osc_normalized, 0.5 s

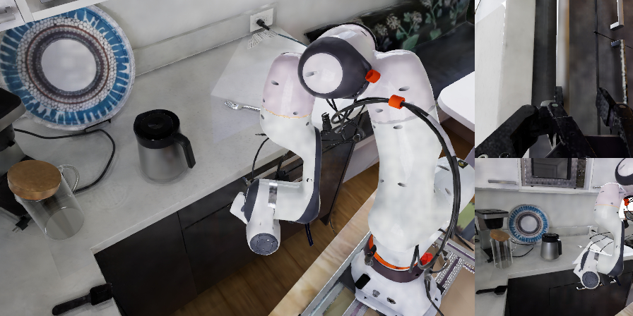R 422 -10 -60, 58 -63 -51, -58 12 -81, 40. Camera -39 558 936, 46 -46 -76, -71 -71 0

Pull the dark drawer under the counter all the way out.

[0.003, -0.002, 0.003, 0.000, 0.000, 0.000, 0.10]
